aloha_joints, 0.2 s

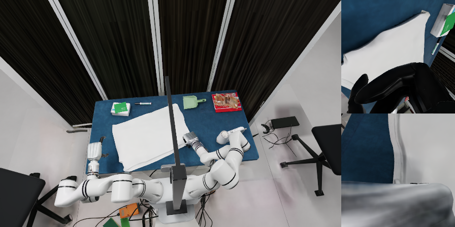R joints 45 -95 6 -108 -31 69 -57, 342 -118 12, -14 41 -90, 94 33 0, 7, tips -18 98 106, -36 110 135, -42 82 97, -58 80 89, -63 82 58. L joints -2 -69 1 -90 87 93 3, 311 408 168, 53 -45 -72, 82 6 57, 97, tips 11 68 142, 22 151 146, 29 81 92, 42 77 76, 60 72 74. Camera -182 18 1334, 51 -3 -86, -8 -100 -2
[-0.041, -1.211, 0.025, -1.570, 1.520, 1.619, 0.049, 1.00, 0.011, 0.068, 0.142, 0.022, 0.151, 0.146, 0.029, 0.081, 0.092, 0.042, 0.077, 0.076, 0.060, 0.072, 0.074, 0.794, -1.657, 0.106, -1.887, -0.534, 1.201, -0.992, 0.07, -0.018, 0.098, 0.106, -0.036, 0.110, 0.135, -0.042, 0.082, 0.097, -0.058, 0.080, 0.089, -0.063, 0.082, 0.058]

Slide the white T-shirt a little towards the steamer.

[-0.041, -1.211, 0.025, -1.570, 1.520, 1.619, 0.049, 1.00, 0.011, 0.068, 0.142, 0.022, 0.151, 0.146, 0.029, 0.081, 0.092, 0.042, 0.077, 0.076, 0.060, 0.072, 0.074, 0.741, -1.661, 0.080, -1.959, -0.582, 1.250, -0.975, 0.00, -0.018, 0.098, 0.106, -0.036, 0.110, 0.135, -0.042, 0.082, 0.097, -0.058, 0.080, 0.089, -0.063, 0.082, 0.058]
